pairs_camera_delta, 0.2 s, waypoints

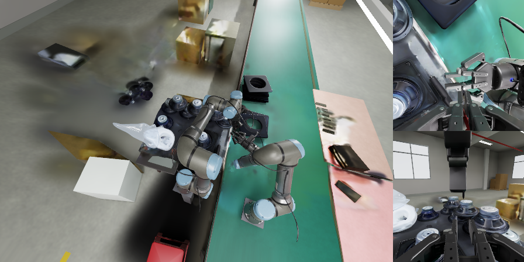R 298 13 1253, -67 -62 40, 74 -56 37, 23. L 299 -17 1184, 17 69 70, 65 46 -61, 7. Camera 1304, 1 -55 -84

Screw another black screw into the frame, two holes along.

R: position x=+0 y=+0 z=+0 rotation rx=+0.1 ry=+0.0 rz=+0.0 grip=+1 | L: position x=+2 y=-1 z=-4 rotation rx=+0.2 ry=+0.1 rz=-0.1 grip=-7
